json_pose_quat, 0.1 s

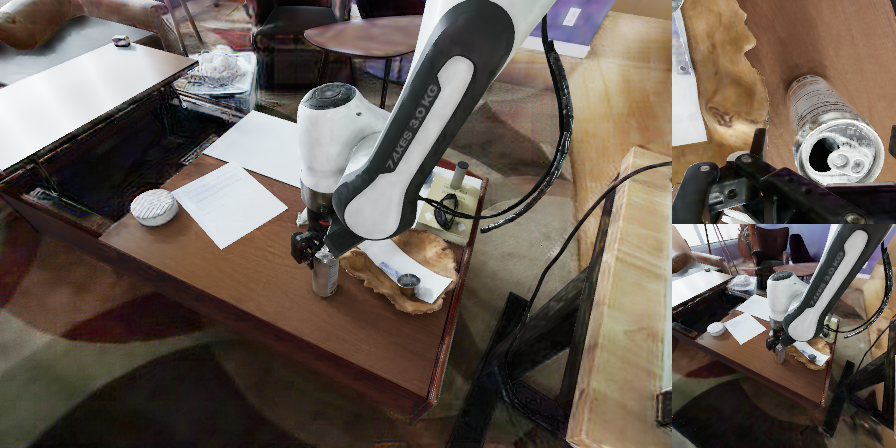R 549 193 135, -2 -1 -100, 29 96 -2, 88. Camera 326 504 679, 36 -54 -76, -81 -59 4
{"arm": {"position": [0.549, 0.193, 0.135], "rotation": [0.011, -0.147, -0.989, 0.007], "gripper": 0.088}}

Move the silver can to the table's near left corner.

{"arm": {"position": [0.553, 0.195, 0.131], "rotation": [0.001, -0.147, -0.989, 0.002]}}
